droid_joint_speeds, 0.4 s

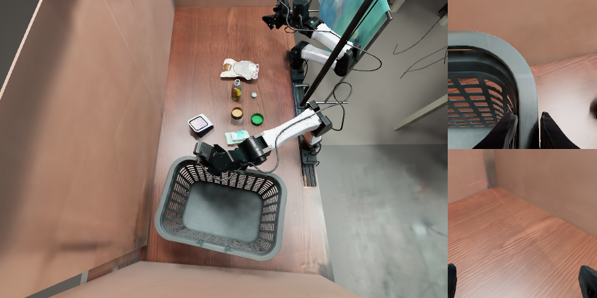R joints -46 18 20 -19 -2 0, 178 -424 235, 70 -67 -26, -69 -72 -1, 88. L joints 27 110 105 -35 33 24, 512 405 298, 83 -20 -53, -24 -97 -1, 15. Camera 411 651 1072, 1 -35 -94, -100 0 -1

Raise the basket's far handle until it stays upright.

[0.00, 0.00, 0.00, 0.00, 0.00, 0.00, 0.12, 0.13, -0.31, -0.86, 1.37, 0.32, -0.50, 0.90]
